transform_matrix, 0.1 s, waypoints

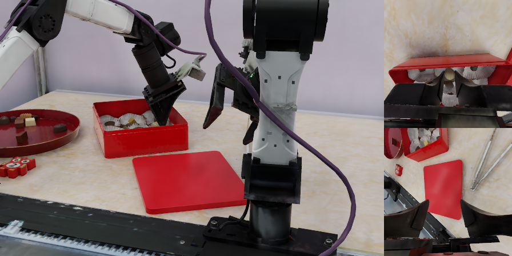R 235 -182 113, 40 62 -68, 45 -78 -44, 86. L 458 39 41, 21 -36 -91, -87 -50 0, 27. Camera -683 -397 435, 90 28 -32, 30 -95 0
right matrix: 0.800 0.447 0.400 0.235 0.127 -0.778 0.615 -0.182 0.586 -0.442 -0.679 0.113; gripper: 0.086
left matrix: 0.455 -0.865 0.211 0.458 -0.788 -0.501 -0.356 0.039 0.414 -0.004 -0.910 0.041; gripper: 0.027

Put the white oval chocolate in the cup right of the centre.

right matrix: 0.800 0.448 0.399 0.235 0.129 -0.778 0.614 -0.182 0.586 -0.440 -0.680 0.114
left matrix: 0.460 -0.866 0.196 0.458 -0.789 -0.499 -0.357 0.039 0.407 0.009 -0.913 0.028; gripper: 0.040
